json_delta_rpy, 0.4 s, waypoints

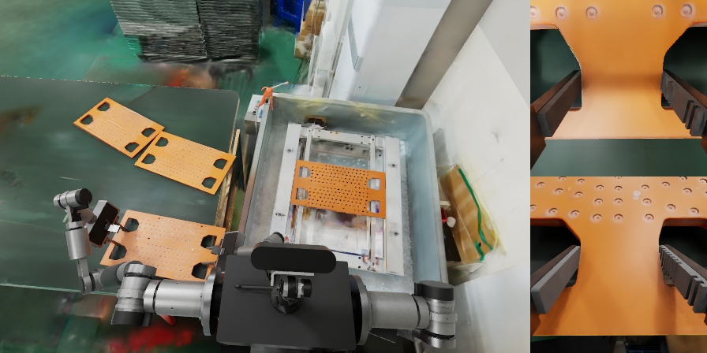R 218 289 37, 9 76 -64, 99 -13 -1, 57. L 270 646 45, -4 -26 -97, -99 13 0, 56. Camera -111 50 1177, 53 2 -85, 5 -100 1

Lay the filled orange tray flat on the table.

{"right": {"position": {"x": -9.7, "y": 6.3, "z": -18.6}, "rotation": {"roll": 0.0, "pitch": -0.3, "yaw": 0.2}, "grip": 0.44}, "left": {"position": {"x": -10.4, "y": 6.2, "z": -19.9}, "rotation": {"roll": 0.2, "pitch": 0.2, "yaw": 0.4}, "grip": 0.43}}
